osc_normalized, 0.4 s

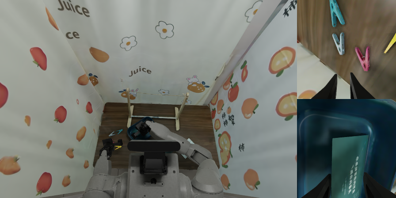R 412 99 67, 7 28 -96, 71 66 25, 45. L 317 336 93, 56 15 -82, -79 -22 -58, 18. Camera 45 13 1304, 47 2 -88, 2 -100 -1

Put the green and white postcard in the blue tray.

[-0.119, -0.128, 0.058, 0.025, 0.034, 0.019, -0.03, 0.000, 0.000, 0.000, 0.000, 0.000, 0.000, 0.58]
